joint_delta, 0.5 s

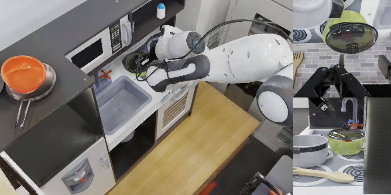R joints -16 41 11 -100 20 182 -30, 810 -121 125, 67 -1 -74, 3 100 2, 60. Camera 226 446 1031, 40 -40 -82, -71 -71 0

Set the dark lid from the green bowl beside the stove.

R491523510520499525484501
